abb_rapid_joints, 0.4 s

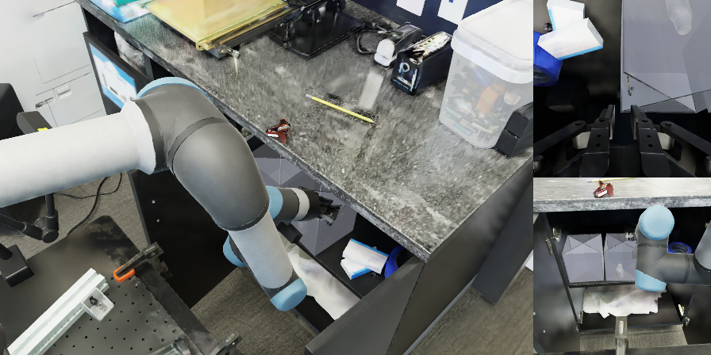R joints -187 9 66 -216 -85 -184, 790 65 195, 78 -1 -62, 1 100 0, 19. Camera 156 -459 1179, 43 52 -74, 78 -63 0
MoveAbsJ [-186.6,8.5,66.2,-216.3,-85.4,-183.7], vmax, fine, tool0;
g_MoveTo 19.2;

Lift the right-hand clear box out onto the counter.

MoveAbsJ [-186.5,12.2,58.7,-212.4,-85.4,-183.6], vmax, fine, tool0;
g_MoveTo 19.1;
